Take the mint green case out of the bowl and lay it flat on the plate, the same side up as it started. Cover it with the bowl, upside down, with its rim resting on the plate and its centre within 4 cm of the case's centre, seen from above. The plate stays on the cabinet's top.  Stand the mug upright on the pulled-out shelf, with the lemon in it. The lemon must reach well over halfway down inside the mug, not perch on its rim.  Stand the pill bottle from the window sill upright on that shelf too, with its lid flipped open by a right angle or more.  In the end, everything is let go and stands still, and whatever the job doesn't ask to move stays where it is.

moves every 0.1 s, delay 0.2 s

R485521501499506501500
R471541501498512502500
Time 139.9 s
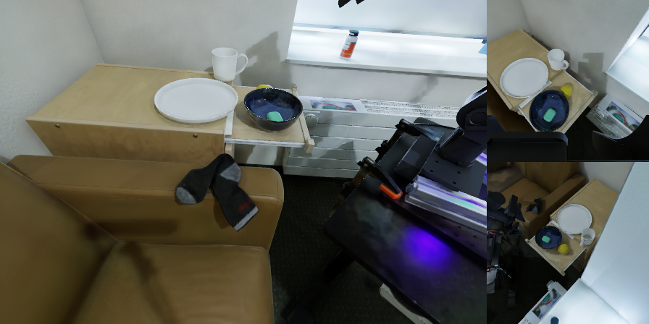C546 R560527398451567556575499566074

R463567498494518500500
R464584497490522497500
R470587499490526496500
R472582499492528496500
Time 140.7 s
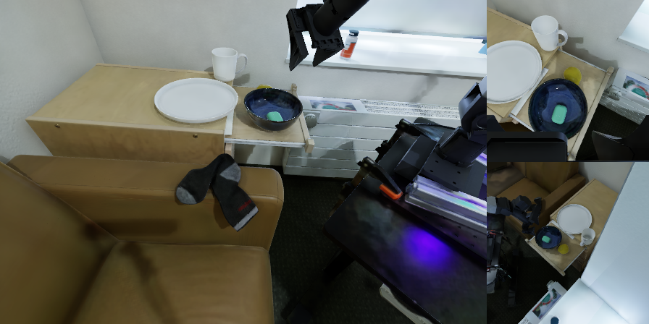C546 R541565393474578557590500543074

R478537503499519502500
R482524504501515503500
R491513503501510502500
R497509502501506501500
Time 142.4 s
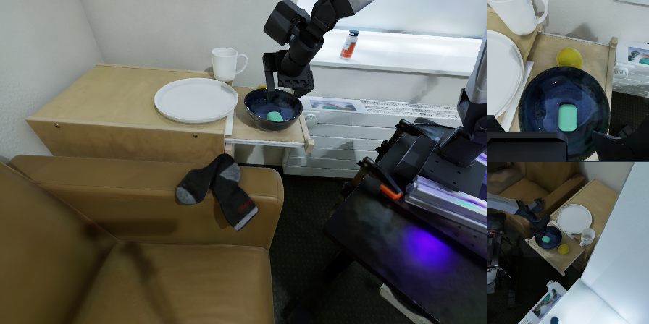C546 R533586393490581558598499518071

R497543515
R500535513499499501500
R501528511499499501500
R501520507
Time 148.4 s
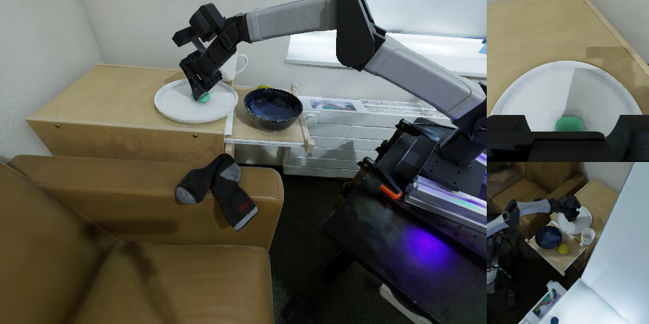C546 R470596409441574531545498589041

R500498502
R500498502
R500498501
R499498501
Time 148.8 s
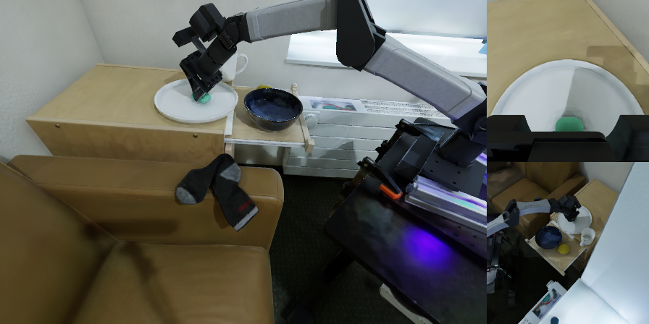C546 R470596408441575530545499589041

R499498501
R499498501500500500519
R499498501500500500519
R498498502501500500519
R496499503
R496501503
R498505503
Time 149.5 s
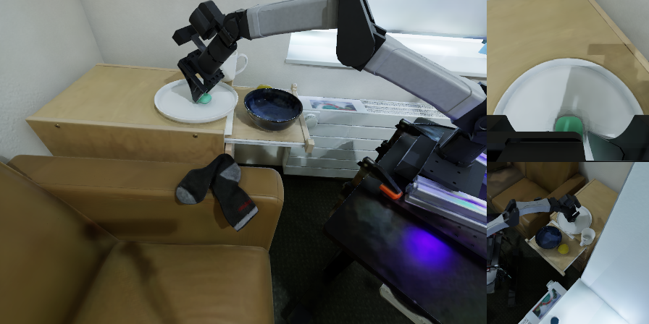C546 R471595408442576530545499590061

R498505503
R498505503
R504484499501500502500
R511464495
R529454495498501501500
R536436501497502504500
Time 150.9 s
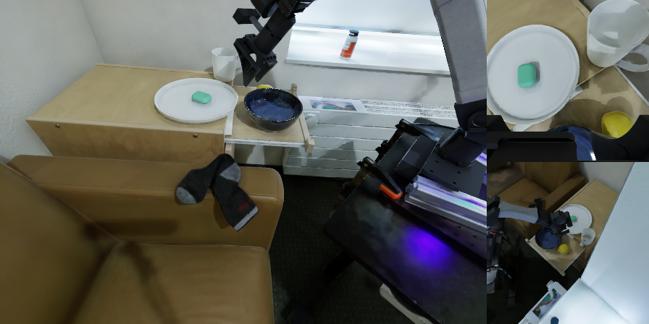C546 R514585414451585519558516580067

R573484502485502501500
R569488499485501500500
R551490492488499500500
R536491486490497500500
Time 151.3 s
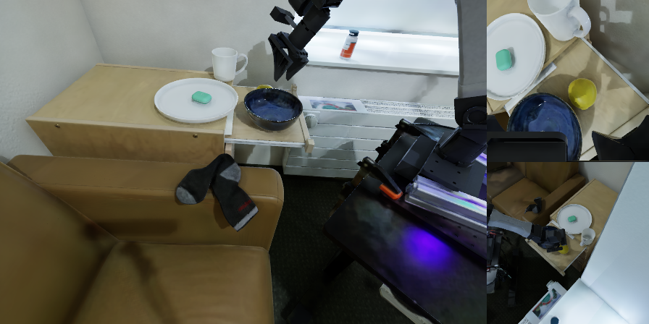C546 R539584421451587511565527571074

R519490483493496501500
R507488483496496502500
R503488486498497502500
R503488489499498501500
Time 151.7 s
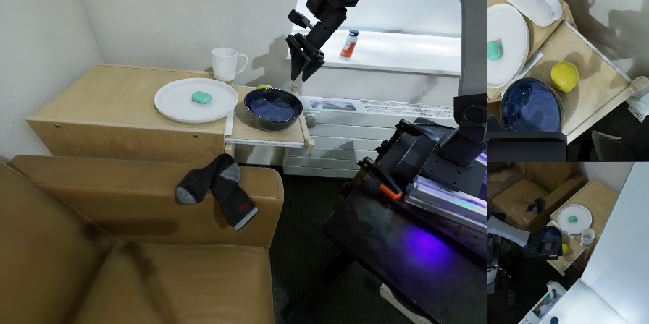C546 R550584422452588504566533567074

R502487491
R502487491
R502488493
R501493495
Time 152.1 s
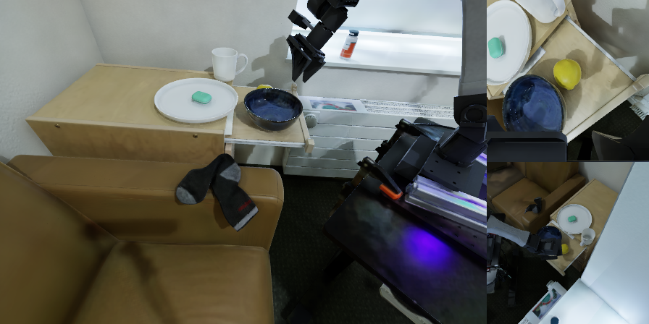C546 R550583420452588502565534568074

R501499497
R501504497
R501504498
R500503499
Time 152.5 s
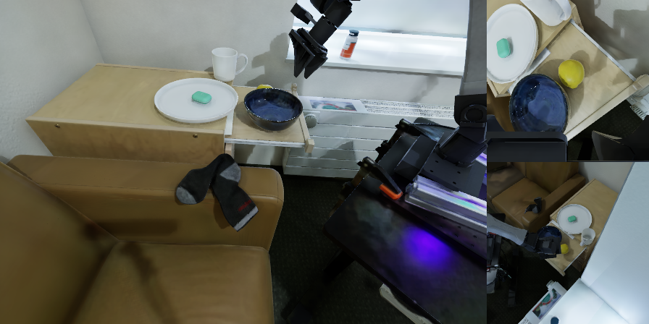C546 R551580419451587502564534569074

hold
R499502501
R499502501
R499501501
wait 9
R490513504501500501479
R481526508503500502479
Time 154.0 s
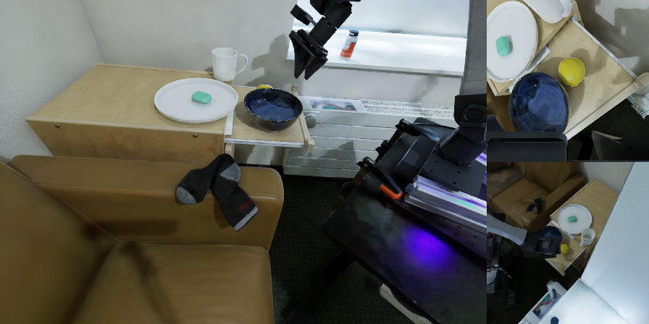C546 R551581418451587502564535568074

R476536507503500502474
R477540504502500501493
R483535501501501501489
R489531500501502500509
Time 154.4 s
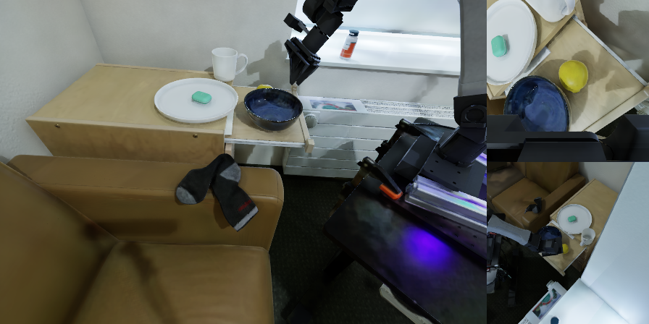C546 R546588418450587501563535570038

R495528498
R498527495500502499500
R500523494
R501519496
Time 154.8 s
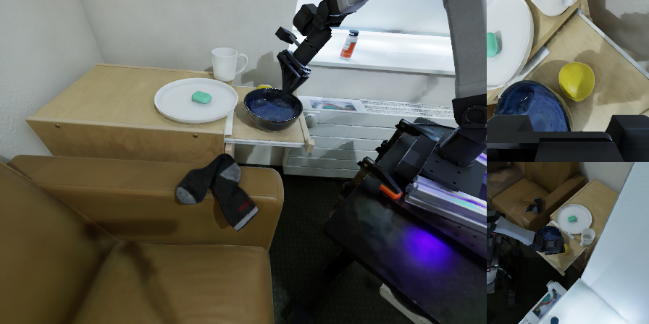C546 R542596418449586501562535570037

R502513498
R503510500
R503508499
R504509498499502498500
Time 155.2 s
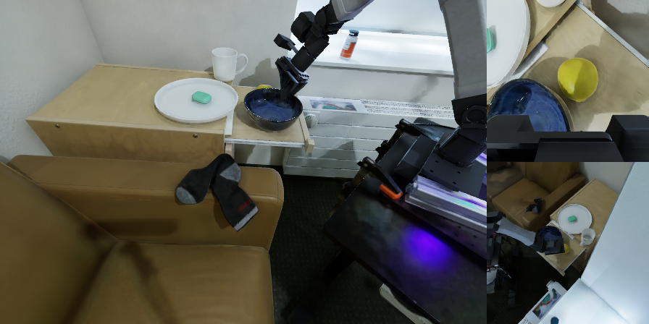C546 R541599416449586501562535570037

R505509497499502497500
R505509497499502497500
R504508497
R503505498499500499463
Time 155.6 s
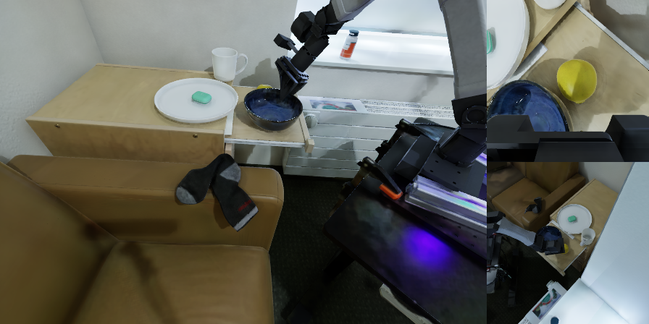C546 R541600417450586502563535570037

R501502500499500500463
R500500501500500500477
R500499502500500500494
R500499501500500501494
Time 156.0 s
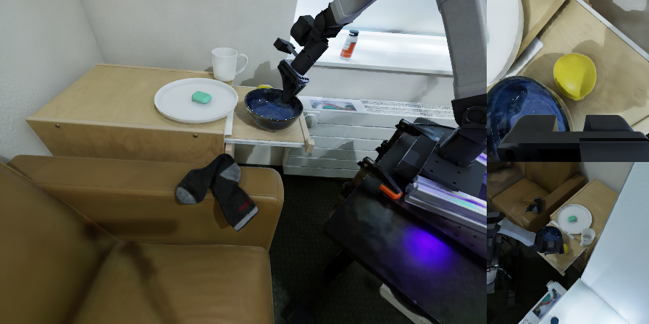C546 R542602416451587501564534569006

R500499501500500501494
hold
hold
hold
R499499500
R498498500
R498499500
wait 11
R499480500
R499461500501499500494
R499443500502498499494
R498426499504497498494
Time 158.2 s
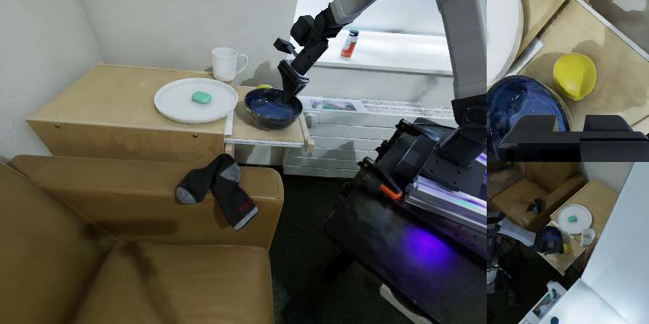C546 R542602416451587501564534569006

R494411500509495497494
R489402499514492497494
R487403495519488493494
R489410489521486490494
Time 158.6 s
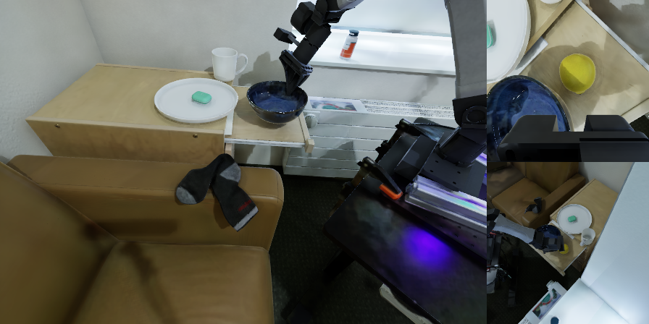C546 R543591416457590501563529572006

R494419486523485486494
R498425487524485485494
R500428491527485486494
R499427497530485488494
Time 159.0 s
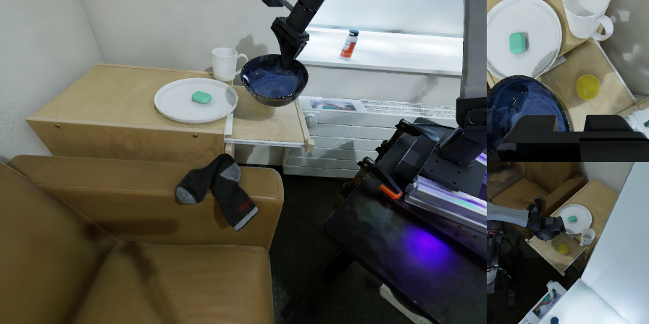C546 R535571414464592513552509585006

R496425501533486491494
R492423504536486494494
R489423506538486497494
R487422507539486500494
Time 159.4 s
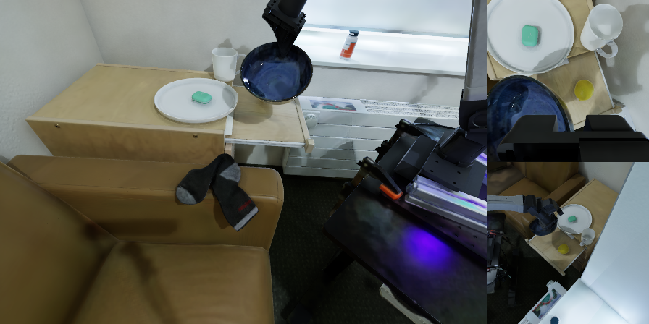C546 R532560410473592527534483593007

R485424509540486502494
R486427509540487503494
R486430510540488503494
R485430510540489505494
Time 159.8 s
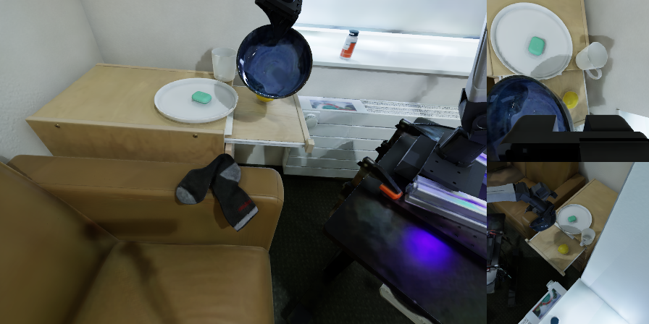C546 R525548407468583545514457589007

R483428511539491507494
R483425512539492510494
R482423512538493512494
R483422511538493514494
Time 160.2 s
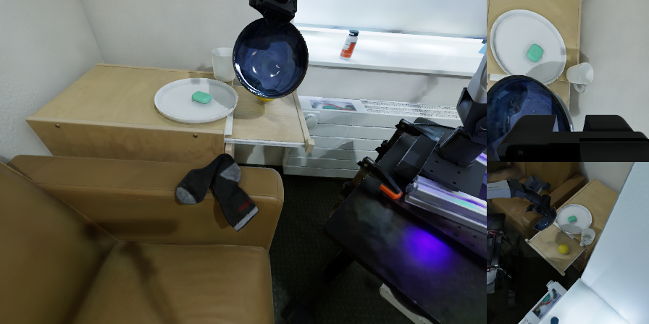C546 R519543405460571558497436577006

R484421511537494515494
R484420509536495516494
R484420508535495517494
R484418507535496519494
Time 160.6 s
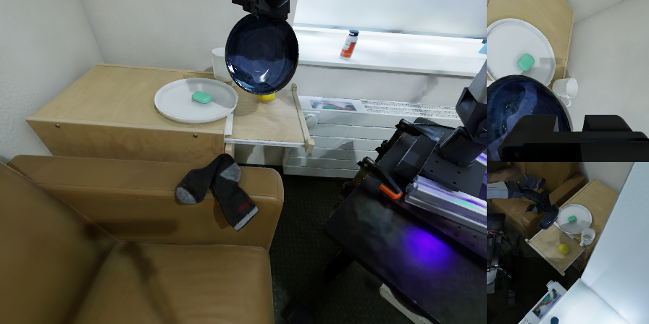C546 R512539404449556565488420559006

R485417506534496520494
R486415506533496522494
R485416506533496523494
R484420505532495523494
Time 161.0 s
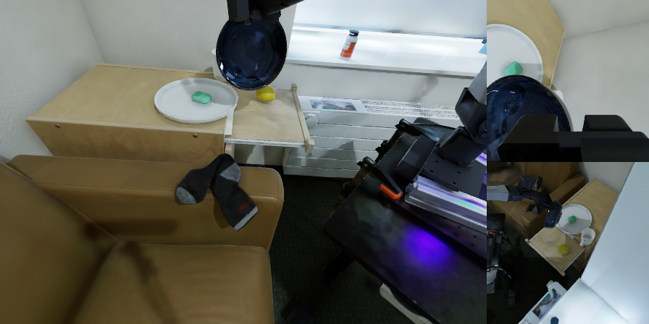C546 R504536404438540567485410540006

R481426503531494523494
R478434501530493522494
R476443501529493522494
R476447500528493521494
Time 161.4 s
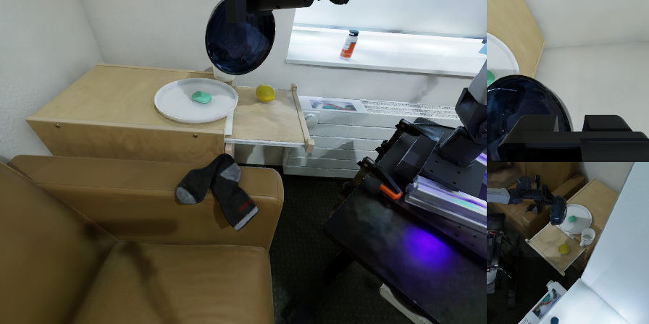C546 R498528404428519567492402519006

R477448501528492523494
R478444502528492524494
R476443504528492527494
R475440509528492529494
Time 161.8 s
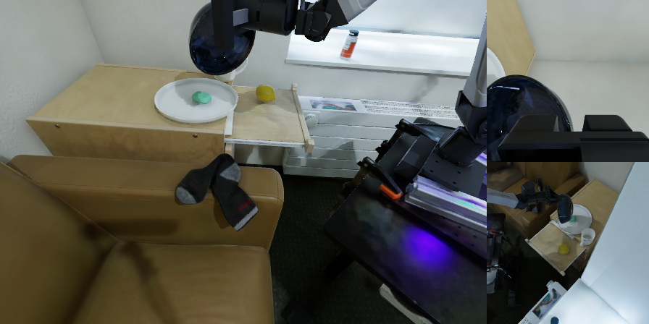C546 R487533404419506559495400502006

R475441513528493531494
R476444514527493531494
R480454513525495529494
R483465511522496527494
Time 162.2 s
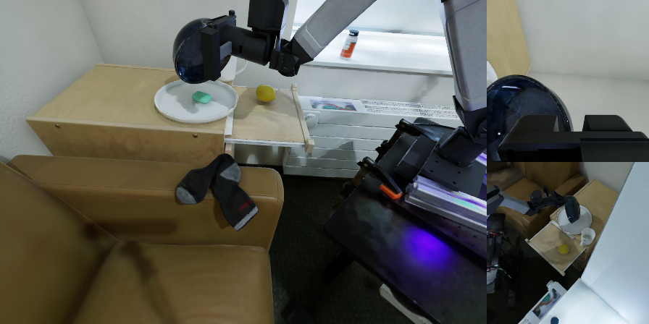C546 R475543406412494548502400490006

R490470507518499524494
R494472505516501521494
R501458504514502521494
R504459505511503518494
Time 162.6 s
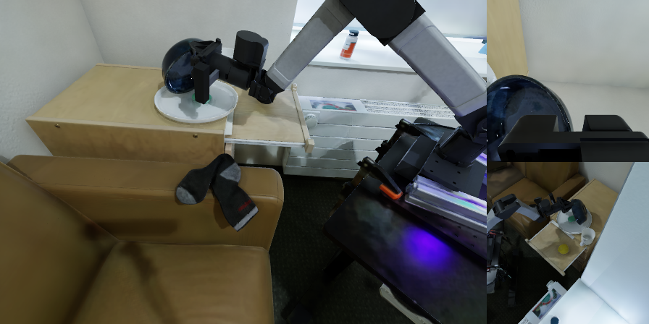C546 R466556410410484540510402483006

R507458504509504515494
R508457505508504514494
R508457505508504513494
R508456505508504513494
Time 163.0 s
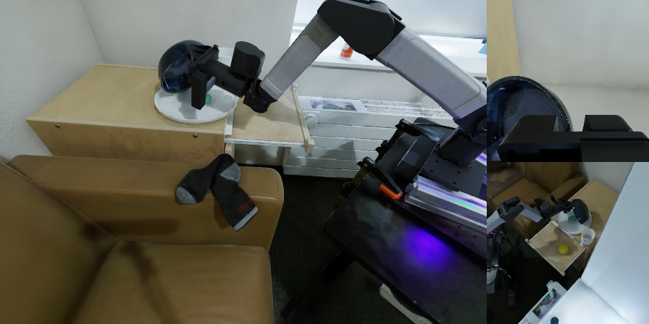C546 R464558410411477538516404478006

R508456505507504513494
R508456505507504512494
R509456505507504512494
R509458504507504512494
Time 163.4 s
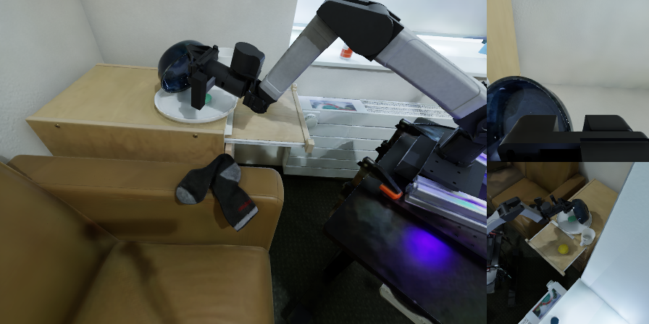C546 R464557410411476538516404478006

R508461503507503511494
R507466500506502510494
R506473498504501508494
R503480497503500505494
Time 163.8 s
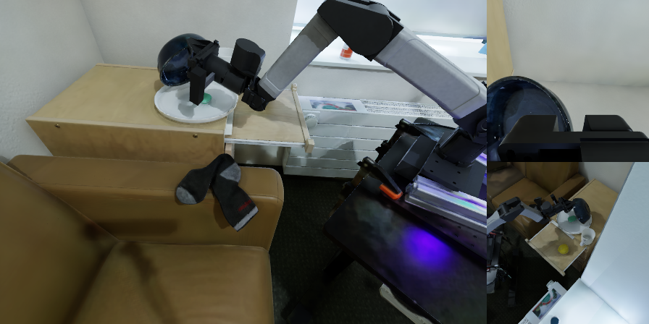C546 R465553412413471540520405474006

R501487497501500503494
R499491497
R499492497
R499493498
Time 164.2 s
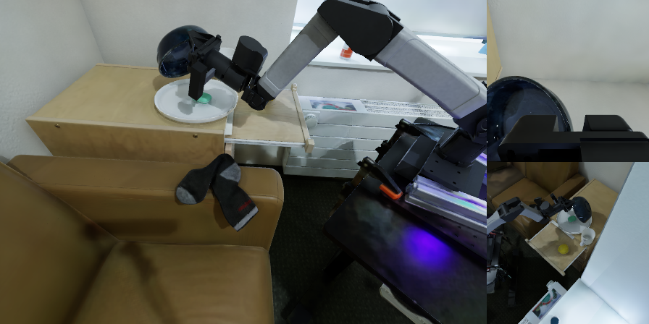C546 R466549412415465540524407471006

R499493499
R499493499
R499494499
R499497500
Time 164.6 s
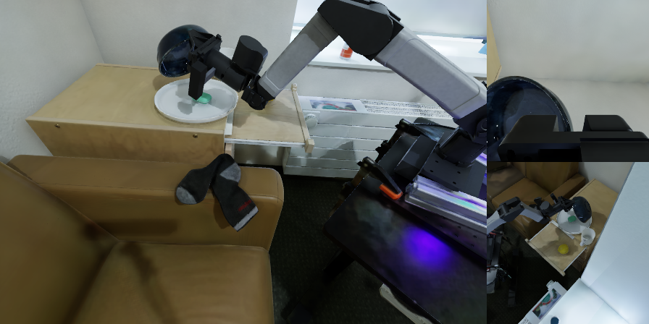C546 R466548412415465540525407471006

R499501500
R499505500
R499506500
R499506501
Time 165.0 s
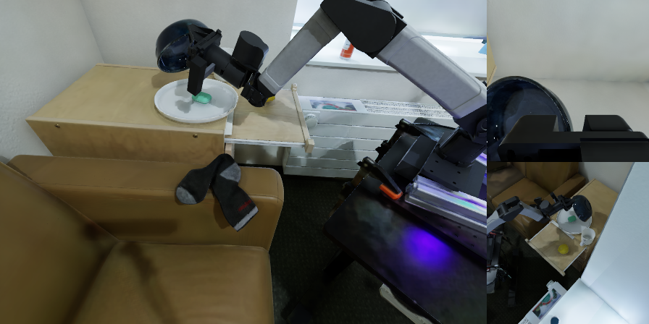C546 R466546412416463540526408471006

R497516499
R495525497
R494534496
R492543495
R494555493499499497494
R496564493498499495494
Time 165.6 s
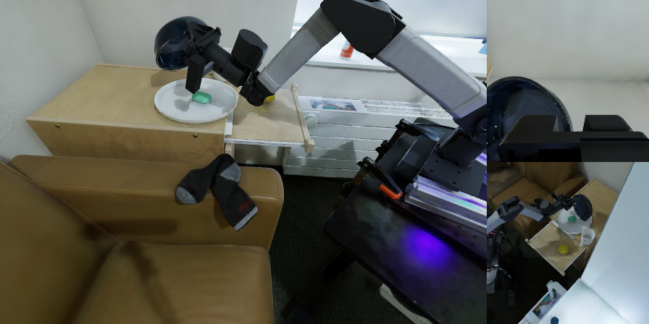C546 R466544412417461540528409470006

R498560494498499494494
R500551495498500495494
R501535496
R501525496
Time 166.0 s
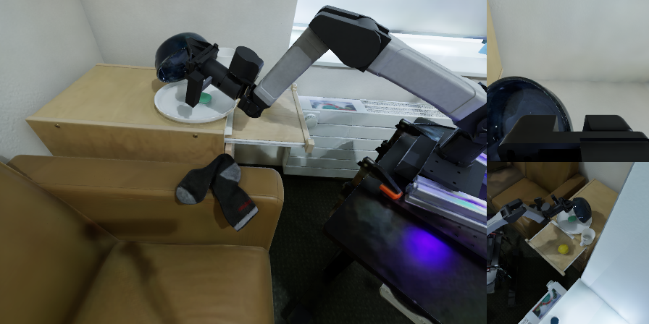C546 R464555411416464540526408471006

R501522496
R501522496
R501522496
R501523496
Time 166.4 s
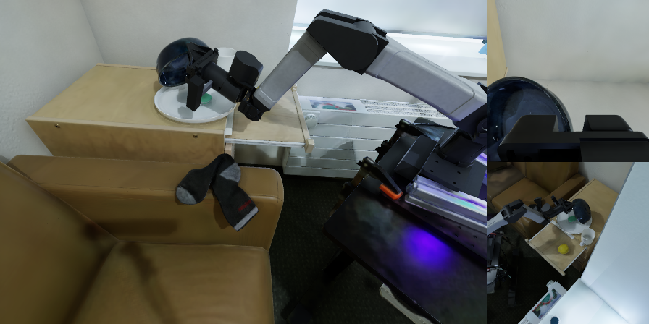C546 R465556411416465540525407471006

R501523497
R500520497
R500513499
R500509501
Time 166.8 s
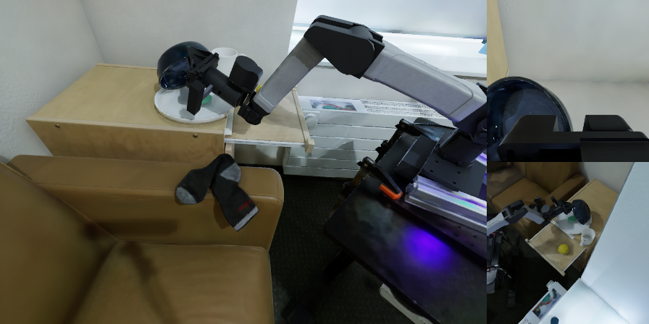C546 R465559410416464540526408471006

R499508501
R499508501
R499508501
R499508501
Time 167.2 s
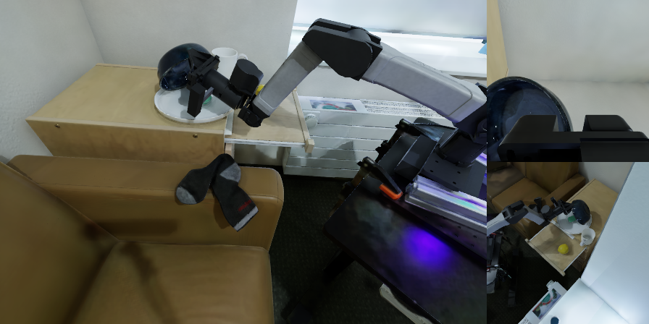C546 R465560410416463540526408470006

R499508501
R499508501
R499508501
R499508501
R499508501
R499507501
R499507501
R499507501
R499507501
R499507501
R499507501
R499507501
R499507501
R504505495498500497514
R508503490497500497508
R512502486494500494522
R511491484492499494508
R509476488489500494527
R506466492487501494517
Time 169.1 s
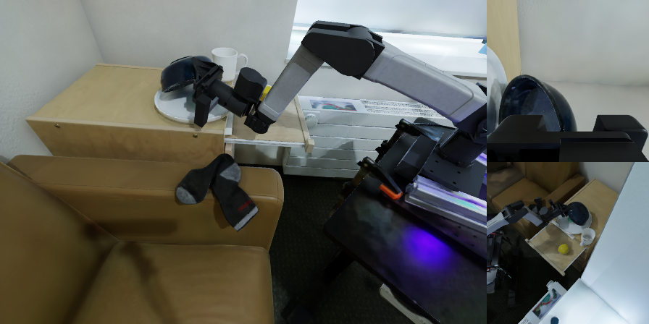C546 R468568406413472540519405475026

R504464496485502493521
R502471497484502491507
R501482498482501489517
R501495498481501486508
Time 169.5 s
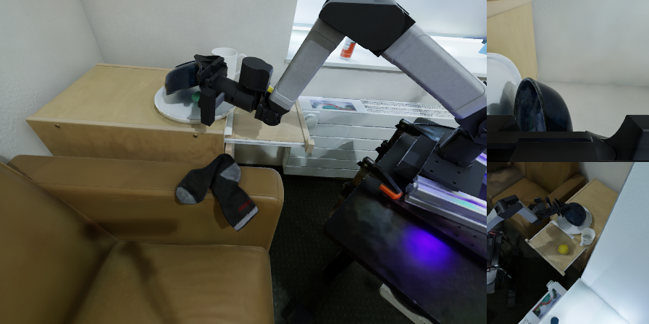C546 R471566403410488543508401488058

R502504497479501484509
R502508497479501482500
R503509496479500482500
R503508496479500483500
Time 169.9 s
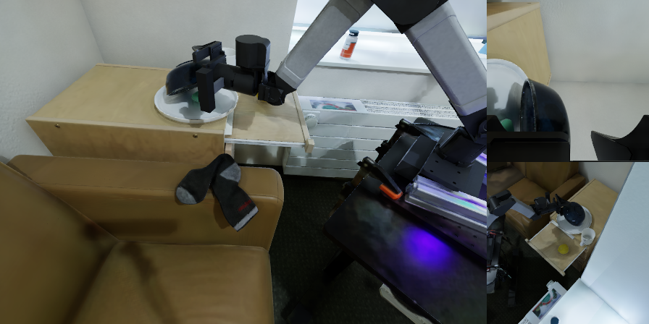C546 R471566403411507544494400505073

R502507496479500484500
R502505496480500485500
R502501495483500488500
R503498494486500490500
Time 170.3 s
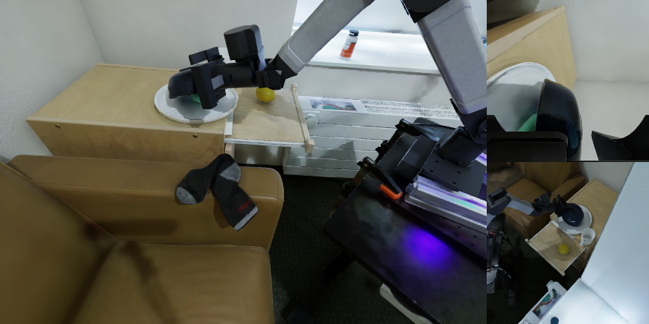C546 R472575402415533541476406525074

R504491497491500494500
R503484499494501498500
R503482501496501500500
R503482501
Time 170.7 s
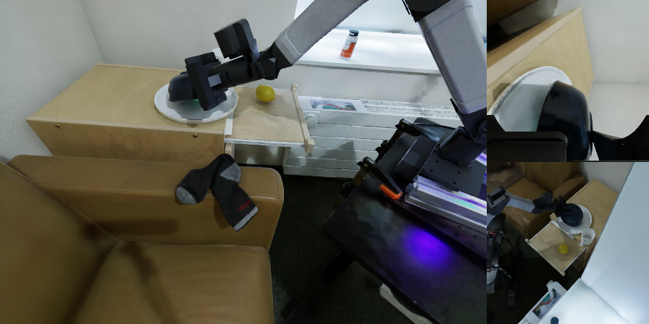C546 R472580400419546536466413535075

R503482502
R503482502
R502483502
R500485502
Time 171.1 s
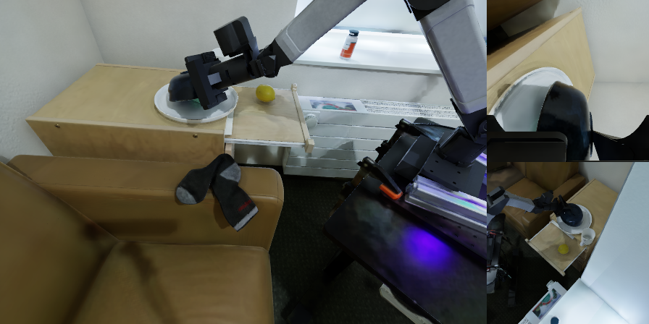C546 R472580399419548535465414537075

R498488502
R497492501
R497494501
R497495501
